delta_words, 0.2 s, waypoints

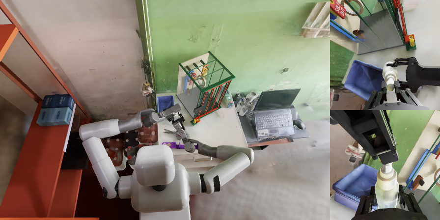R 63 1088 625, -33 -1 94, 86 -43 29, 40. L 38 1007 589, 50 67 54, 45 33 -83, 16. Camera 1241, -1 85 52, 100 1 0

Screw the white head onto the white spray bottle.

R tipaway 0 close 40 L right 1 down 5 away 2 tipaway 0 close 16
